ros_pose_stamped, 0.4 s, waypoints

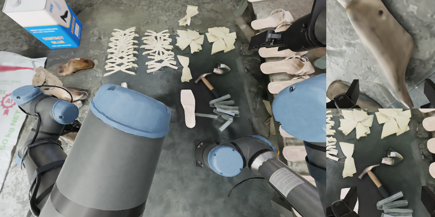R 379 -317 410, 46 -2 -89, -4 -100 0, 88. L 67 483 108, -49 7 -87, 49 -80 -34, 88. Camera 88 -3 751, 23 2 -97, 2 -100 -2
right_pose: {position: {x: 0.3789, y: -0.3172, z: 0.4101}, orientation: {x: 0.971, y: -0.017, z: 0.237, w: 0.006}}
right_gripper: {position: 0.0876}
left_pose: {position: {x: 0.0671, y: 0.4830, z: 0.1081}, orientation: {x: -0.920, y: -0.296, z: 0.231, w: 0.111}}
left_gripper: {position: 0.0876}

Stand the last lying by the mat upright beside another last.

left_pose: {position: {x: 0.0340, y: 0.4788, z: 0.0367}, orientation: {x: -0.901, y: -0.350, z: 0.236, w: 0.102}}
left_gripper: {position: 0.0875}
